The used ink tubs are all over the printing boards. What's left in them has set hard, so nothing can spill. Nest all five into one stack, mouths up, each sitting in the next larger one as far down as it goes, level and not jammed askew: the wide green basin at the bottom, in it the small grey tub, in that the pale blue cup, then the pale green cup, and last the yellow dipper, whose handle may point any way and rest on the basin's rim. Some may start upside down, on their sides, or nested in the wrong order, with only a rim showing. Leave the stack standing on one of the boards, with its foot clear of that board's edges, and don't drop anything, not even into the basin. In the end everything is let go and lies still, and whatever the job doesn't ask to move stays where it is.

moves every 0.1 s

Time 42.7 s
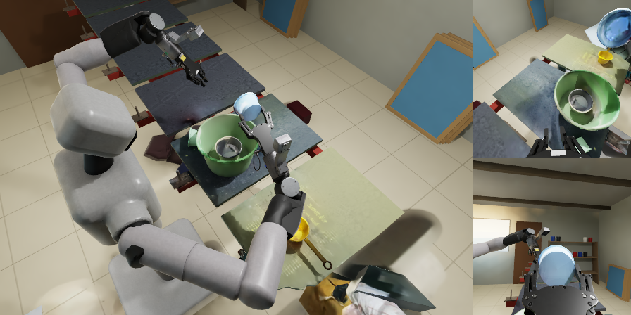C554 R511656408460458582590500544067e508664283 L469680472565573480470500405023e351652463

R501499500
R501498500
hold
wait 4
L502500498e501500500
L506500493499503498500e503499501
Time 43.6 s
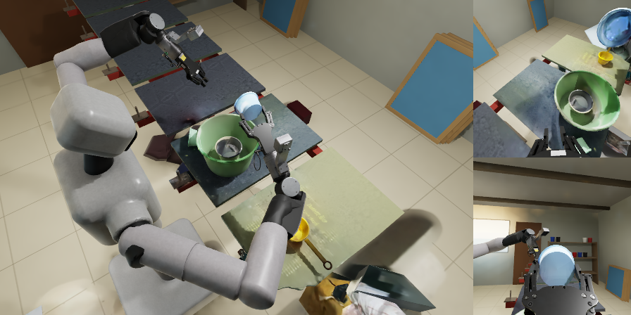C554 R512656408460458582590500544067e508664283 L470679471566572479470500405023e351652464

L511501484498507496500e505499502
L516503475497511495500e509498503
L520503468495513494500e512498504
L522502462494514492500e515499505
L523500458492515490500e517501506
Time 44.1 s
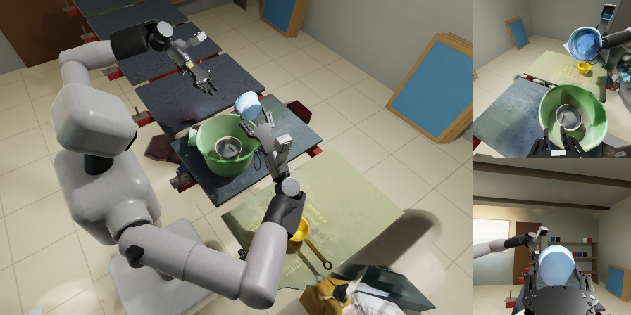C554 R512656408460458582590500544067e508664283 L480678456568560459449498414023e356652465

L523499453490517489500e519503507
L522497451489517488500e521504507
L520493452487515486500e521506506
L518490454485514485500e521509506
L515488458483512485500e522512506
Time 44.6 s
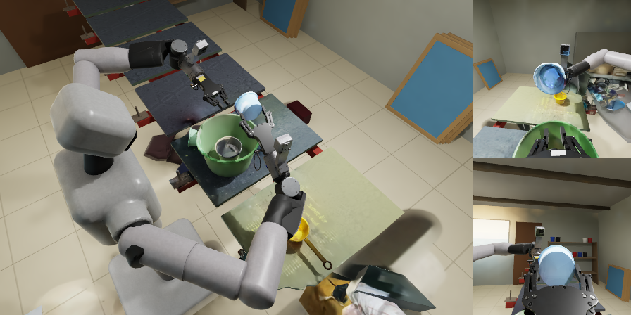C554 R512656408460458582590500544067e508664283 L490672431565527429426498432023e366655468

L512486463482510485500e521514505
L510485470483508486500e520515504
L508485476483506486500e518516503
L506485483483503487500e516517502
L505488489484502489500e514517501
